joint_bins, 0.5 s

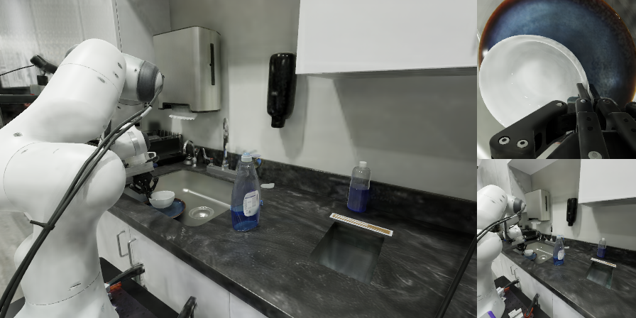R joints 27 45 21 -98 -38 134 23, 485 448 88, 14 -15 -98, -71 67 -20, 6. Camera -118 -450 558, 80 53 -27, 56 -83 1

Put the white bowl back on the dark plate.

131 136 124 129 124 135 132 0
